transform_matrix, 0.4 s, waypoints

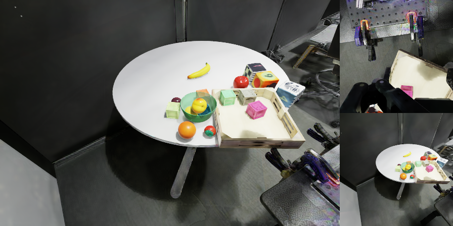R 259 83 359, -16 -13 -98, 16 97 -16, 80. Camera 158 535 556, 65 -26 -71, -45 -89 -8
matrix: -0.974 0.164 -0.159 0.259 0.186 0.974 -0.132 0.083 0.133 -0.157 -0.979 0.359; gripper: 0.080

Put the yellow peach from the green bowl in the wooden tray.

matrix: -0.975 0.199 -0.095 0.411 0.206 0.976 -0.065 0.151 0.080 -0.083 -0.993 0.299
